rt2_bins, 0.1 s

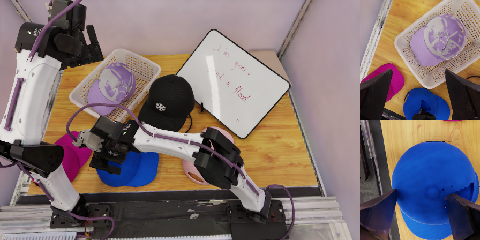R 174 193 95, -4 60 -80, 99 -8 -11, 76. L 419 258 343, 66 33 -67, 37 -92 -9, 84. Camera -84 -48 847, 49 0 -87, -3 -100 -1

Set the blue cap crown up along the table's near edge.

0 121 120 132 123 133 126 1 132 124 123 128 128 128 0
